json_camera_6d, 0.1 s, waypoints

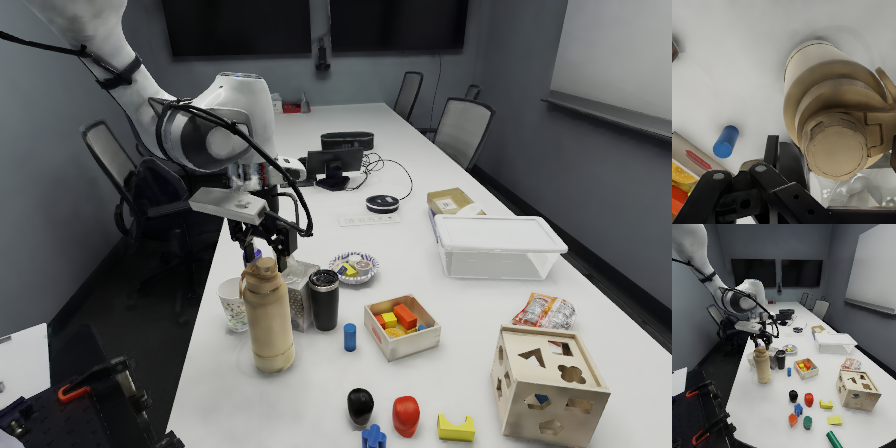R -137 77 744, 2 89 46, -89 -19 42, 74. Camera 664, -3 -89 -46
{"arm": {"position": [-0.137, 0.077, 0.744], "rotation": [-0.465, 0.415, -0.782, -0.885, -0.194, 0.423], "gripper": 0.074}}

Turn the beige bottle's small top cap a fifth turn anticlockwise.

{"arm": {"position": [-0.137, 0.077, 0.744], "rotation": [-0.471, 0.411, -0.781, -0.882, -0.199, 0.428], "gripper": 0.034}}
